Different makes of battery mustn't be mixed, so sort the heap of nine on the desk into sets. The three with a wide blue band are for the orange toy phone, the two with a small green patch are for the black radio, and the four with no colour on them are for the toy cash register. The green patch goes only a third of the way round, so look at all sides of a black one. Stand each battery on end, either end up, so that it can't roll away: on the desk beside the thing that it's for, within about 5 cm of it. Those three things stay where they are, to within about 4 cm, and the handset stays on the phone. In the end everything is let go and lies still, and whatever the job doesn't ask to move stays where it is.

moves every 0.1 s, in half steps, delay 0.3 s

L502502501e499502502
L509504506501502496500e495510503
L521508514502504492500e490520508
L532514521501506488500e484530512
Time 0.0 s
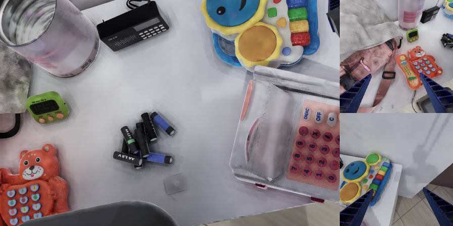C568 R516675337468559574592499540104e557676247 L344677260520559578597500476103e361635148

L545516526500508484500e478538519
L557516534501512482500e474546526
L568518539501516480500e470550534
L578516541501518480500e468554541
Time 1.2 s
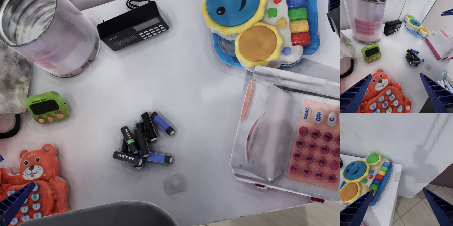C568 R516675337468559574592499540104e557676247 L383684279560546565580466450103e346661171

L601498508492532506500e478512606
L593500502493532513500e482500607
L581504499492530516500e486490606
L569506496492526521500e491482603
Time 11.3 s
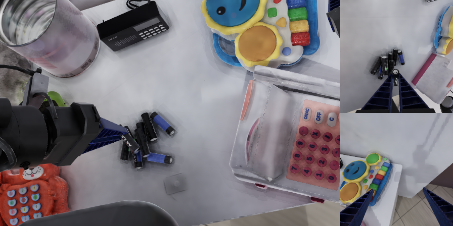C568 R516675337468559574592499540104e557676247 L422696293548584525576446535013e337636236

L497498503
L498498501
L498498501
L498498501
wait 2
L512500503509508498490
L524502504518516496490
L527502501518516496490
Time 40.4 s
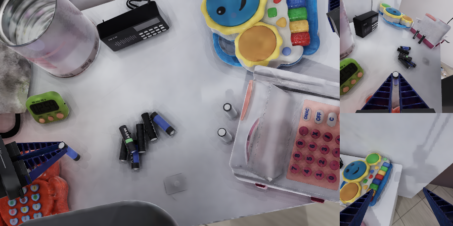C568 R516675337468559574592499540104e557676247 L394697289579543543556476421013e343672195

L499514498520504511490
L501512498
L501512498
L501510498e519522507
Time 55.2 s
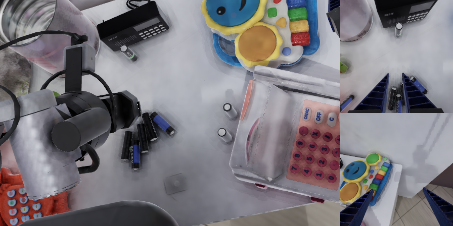C568 R516675337468559574592499540104e557676247 L417703307500590544600497506029e356638259

L503506488475502500500
L504504485473502499500
L505500489475502500500
L505498491477502500500
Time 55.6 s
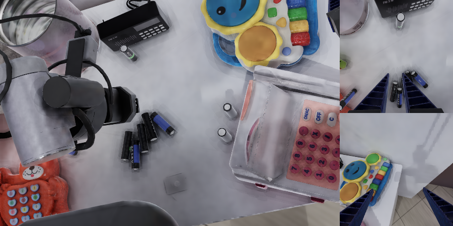C568 R516675337468559574592499540104e557676247 L417704304500596527600498505029e358636261

L505496491480502499500e519484513
L506496491482502499500e518480511
L504498493484502500500
L503500495489502501500
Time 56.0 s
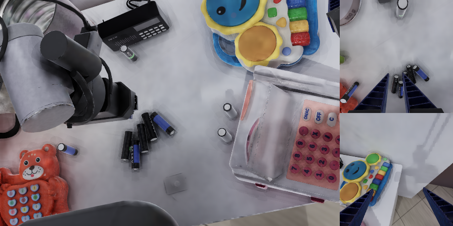C568 R516675337468559574592499540104e557676247 L417704301501600508600499504029e362635264

L502492484479504501500
L503484472467506501500
L504490486479502501500e527480514
L505498497494500500500e511480505
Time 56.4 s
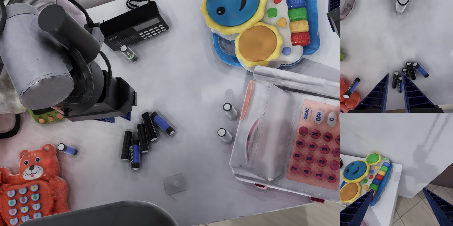C568 R516675337468559574592499540104e557676247 L417704299501600498600499503029e364633265

hold
hold
hold
hold
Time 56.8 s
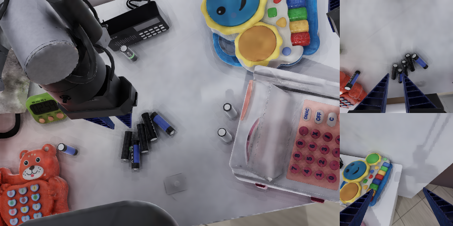C568 R516675337468559574592499540104e557676247 L417702297500599486600500501029e369631268

L498510493494508498500
L497520489488518497500
L499522487488514499500
L506524485485512500500e526496511
L504528485484516504500e535492516
L503526490488514507500
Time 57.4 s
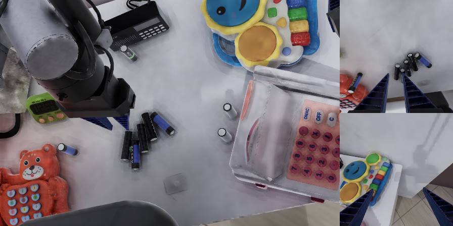C568 R516675337468559574592499540104e557676247 L416704296500598482600499494029e370632268

L504522493493508502500
L505518497
L505518497e508492502
L505516497e510488503
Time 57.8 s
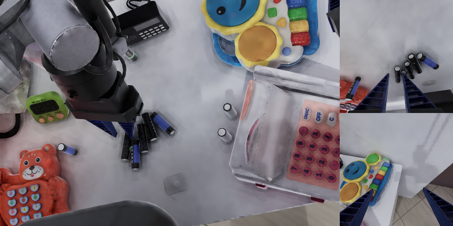C568 R516675337468559574592499540104e557676247 L416709294496596474599500486029e374632270

L502508501499502502471
L502504499499500502471
L505502497500502500484
L507502496500502500487
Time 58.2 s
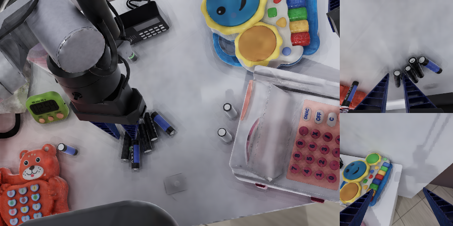C568 R516675337468559574592499540104e557676247 L416711293496596473599500485023e375631270

L505502497500502500487
L504502499500502500487
L504492499
L504482499
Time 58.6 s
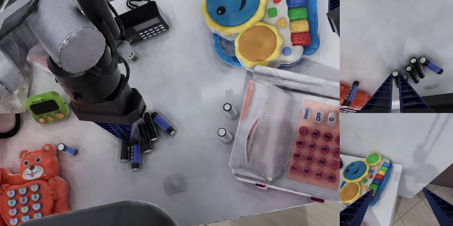C568 R516675337468559574592499540104e557676247 L416711293496596473599500485014e375631270

L499466512515500498490
L496456530530498498490
L491454543538498498490
L493460542540500496490e456452470
L489466541540500496490e455458467
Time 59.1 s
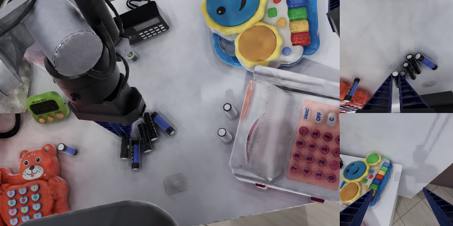C568 R516675337468559574592499540104e557676247 L416708295496598480599501485014e373628269

L488470538540498496490
L492482521523500498490
L497492503506500500490
L499496502
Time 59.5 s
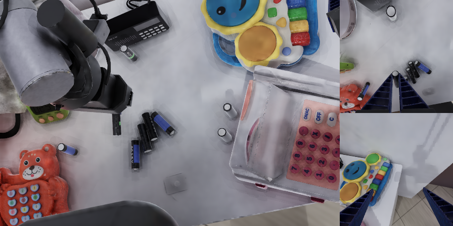C568 R516675337468559574592499540104e557676247 L415700305499599512599503487014e365619264

L498498501
hold
hold
L498498501
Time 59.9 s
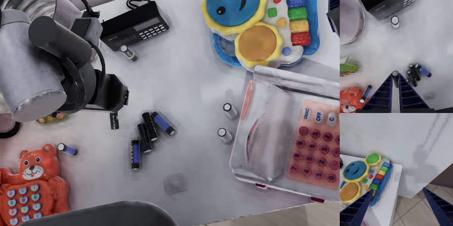C568 R516675337468559574592499540104e557676247 L415699305499599514599503487014e362618262

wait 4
L498498514515500498490
L495498526528500497490
L496502515521500497490
L496506514523500498490
L494502523532498498490
L495504511519500499490
L497506512519500497490
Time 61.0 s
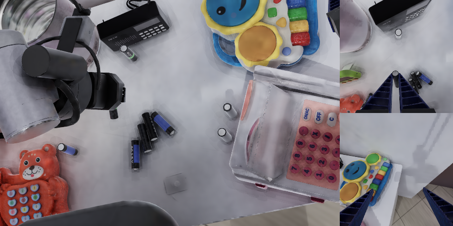C568 R516675337468559574592499540104e557676247 L414698311501595531599503489014e359617259

L494502523532498496490
L496506507519500497490
L498508508519502497490
L494504523532500496490
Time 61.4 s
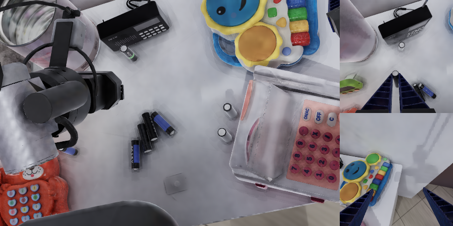C568 R516675337468559574592499540104e557676247 L413697316502586550600503491014e355618256

L493510517534498497490
L495510517534498497490
L493512517536498497490
L494516515534500497490
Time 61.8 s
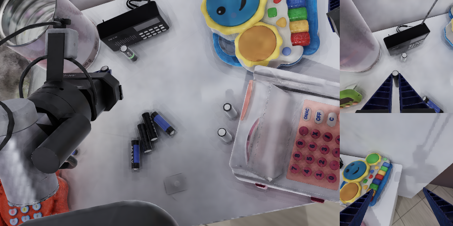C568 R516675337468559574592499540104e557676247 L412696322504571570600502492014e351623253

L501520513532500496490
L498520514534498497490
L500524508534500497490e502584492
L498528506534498497490e503586488
